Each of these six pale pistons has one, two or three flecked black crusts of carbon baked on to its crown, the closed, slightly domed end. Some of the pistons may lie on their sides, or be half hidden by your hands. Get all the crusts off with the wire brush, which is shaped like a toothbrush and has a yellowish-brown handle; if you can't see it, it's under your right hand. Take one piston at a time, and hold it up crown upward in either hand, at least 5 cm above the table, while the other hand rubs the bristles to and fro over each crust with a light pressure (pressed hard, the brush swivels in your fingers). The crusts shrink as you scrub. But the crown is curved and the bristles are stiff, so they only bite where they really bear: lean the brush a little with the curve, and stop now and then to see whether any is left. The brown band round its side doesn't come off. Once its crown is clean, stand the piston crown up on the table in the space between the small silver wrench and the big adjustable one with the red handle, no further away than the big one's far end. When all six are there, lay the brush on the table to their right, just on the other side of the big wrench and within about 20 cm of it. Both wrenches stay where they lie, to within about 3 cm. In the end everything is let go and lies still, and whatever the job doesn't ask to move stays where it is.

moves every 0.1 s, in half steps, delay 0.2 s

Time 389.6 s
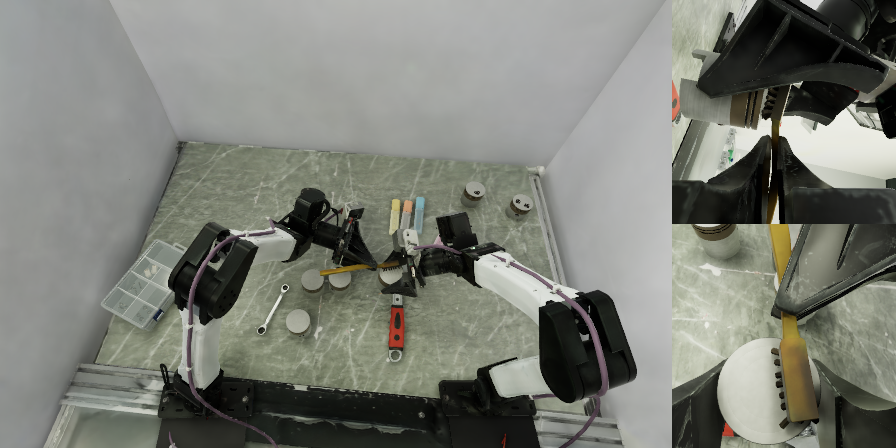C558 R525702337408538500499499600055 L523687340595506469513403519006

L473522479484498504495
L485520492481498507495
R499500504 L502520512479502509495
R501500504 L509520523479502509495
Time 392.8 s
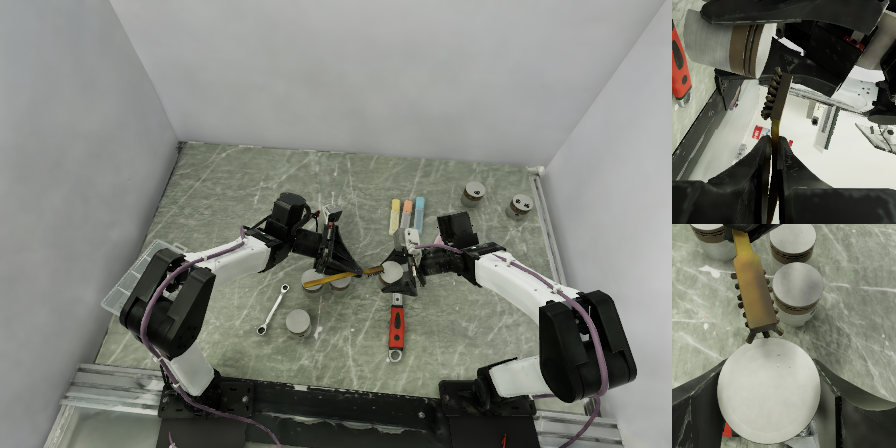C558 R525702337407537500499499600055 L514683333597519483522403514006

R457490524499540494490 L429498467498514502495
R415482499501548496490 L384476473498512502495
R382462479506548503490 L356446480502508498495
R364462463511542511490 L345412486503506494495
R360470460510540519490 L345392488505508491495
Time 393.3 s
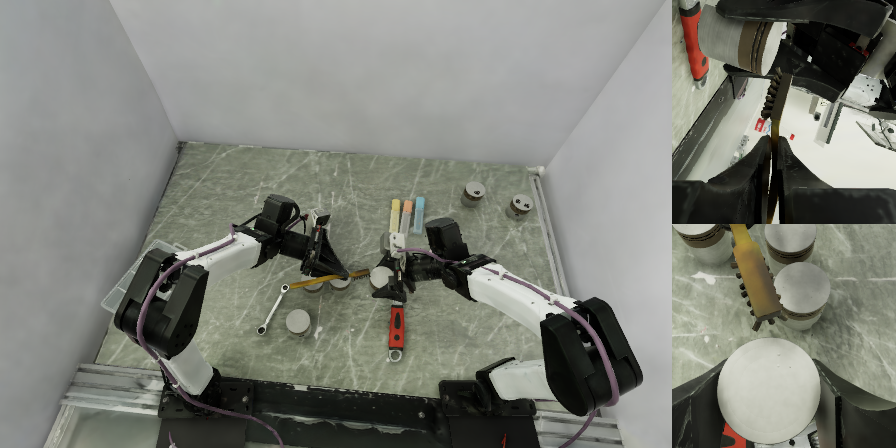C558 R518705334410544507509503600055 L504685333596523483526405518006

R381508467508536515490 L369406487503508490495
R400540475504530514490 L382420495499506490495
R435556494503526510490 L411438495494504489495
R458552505505522509490 L442446487494504489495
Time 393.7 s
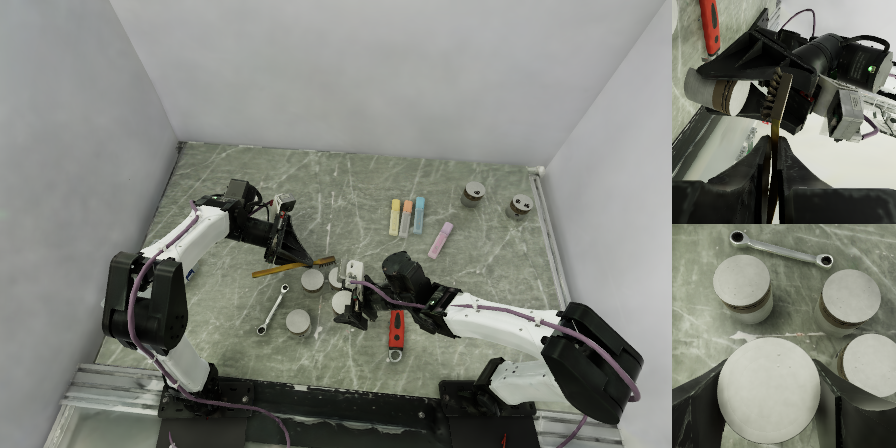C558 R497707320412545513515502599055 L486677337596525485526404512006

R474518519510518515490 L475452475494506489495
R475494525512514519490 L496458470497506490495
R481488523512512519490 L503462479497504492495
R484496518512508517490 L506466487499502492495
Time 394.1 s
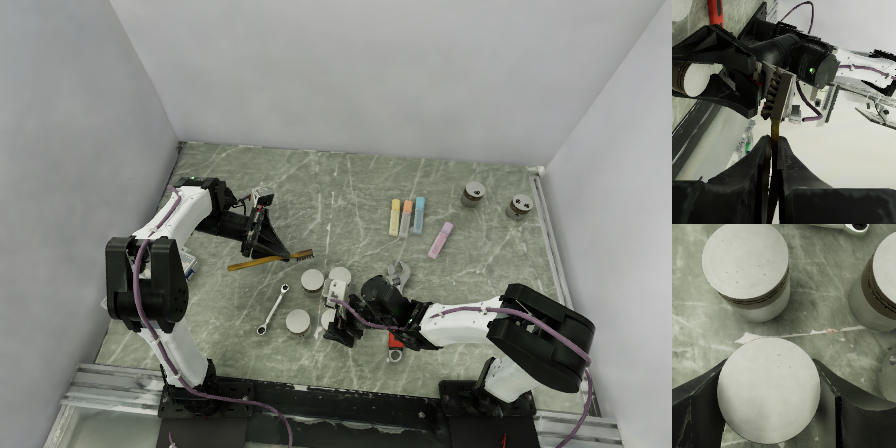C558 R494721317415551517522504597055 L476674338596523485525404514006

R489502511510506513490 L507468491499502492495
R495506507507506507490 L507470493499502492495
R501506504504506503490 L505476493499500494495
R504506501502506502490 L503484494
